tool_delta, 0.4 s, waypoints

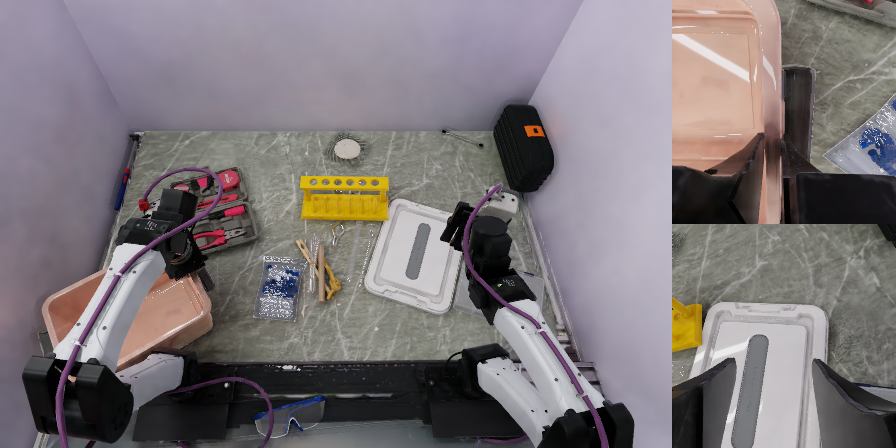R 297 773 475, 15 34 93, 97 15 -21, 56. L -296 814 377, -23 91 35, 83 0 56, 13. Camera 965, 2 86 52, 100 -2 0

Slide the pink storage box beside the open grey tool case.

R494448516498488495499 L491514496497500507487
